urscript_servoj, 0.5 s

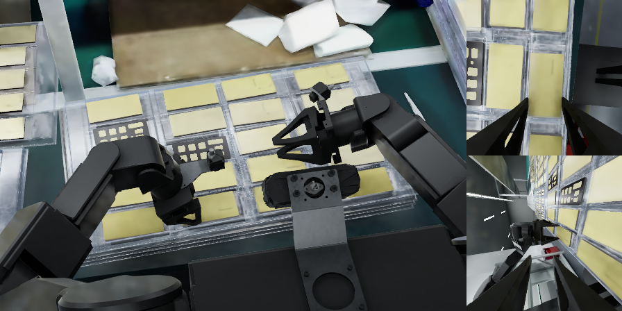R joints -33 25 35 -75 -114 -9 68, 472 -62 130, -1 97 -25, 0 -25 -97, 35. L joints 41 -27 -50 75 44 -51 -63, 441 100 31, 5 -41 -91, -99 -12 0, 53. Camera -355 150 1170, 62 -10 -78, -16 -99 0
servoj([-0.5838, 0.4366, 0.6100, -1.3109, -1.9863, -0.1489, 1.1884]) # right
rq_move(166) # right
servoj([0.7097, -0.4700, -0.8793, 1.3145, 0.7663, -0.8814, -1.1023]) # left
rq_move(120) # left

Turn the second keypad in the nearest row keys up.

rq_move(163) # right
servoj([0.7792, -0.4635, -0.8772, 1.3094, 0.8750, -0.8958, -1.1676]) # left
rq_move(138) # left
